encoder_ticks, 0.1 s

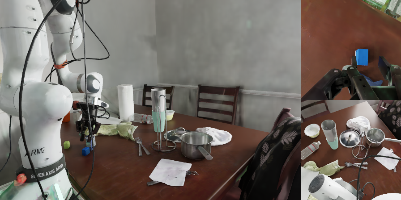R joints 21 2 18 -150 6 129 8, 233 219 75, -37 -19 -91, -47 88 1, 41. Camera -122 -620 443, 69 70 -21, 71 -71 -4
2291,2066,2255,339,2117,3518,2137,41

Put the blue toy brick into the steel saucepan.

2290,2080,2252,334,2110,3538,2147,41
